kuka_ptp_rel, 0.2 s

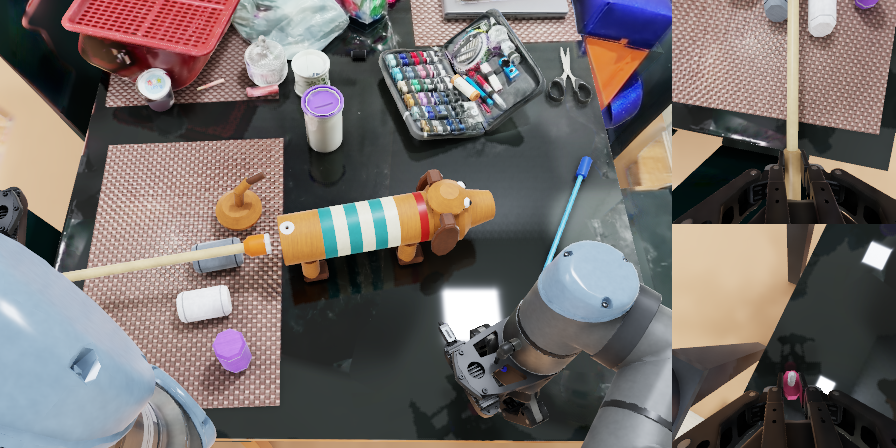R joints -34 -62 -159 -46 99 -60, 191 -185 32, -11 13 -99, 90 44 -4, 21. L joints -41 -80 -137 -58 84 128, 329 441 83, 3 -14 -99, -98 -19 0, 21. Camera 1 -7 854, 48 3 -88, 1 -100 -2

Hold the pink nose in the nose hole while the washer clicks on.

R: PTP_REL {A1 8.22, A2 -7.21, A3 4.64, A4 -9.54, A5 -5.26, A6 17.03}
R: GRIP(0.2)
L: GRIP(0.1)
